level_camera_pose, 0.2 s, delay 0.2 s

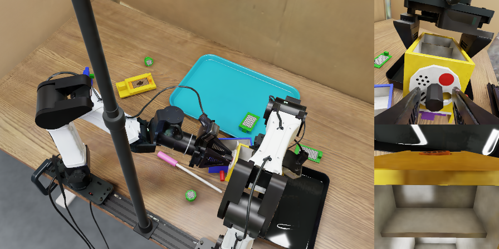R 182 905 471, -18 98 0, -27 -5 -96, 70. L 98 884 494, 94 19 -28, -23 -25 -94, 34. Camera 1067, -1 83 56, 100 1 0
R545726368482598500473495404070 L524721374594519472477475406034

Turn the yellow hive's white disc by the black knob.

R545726368482598500473495404029 L525722374594519473478474406031
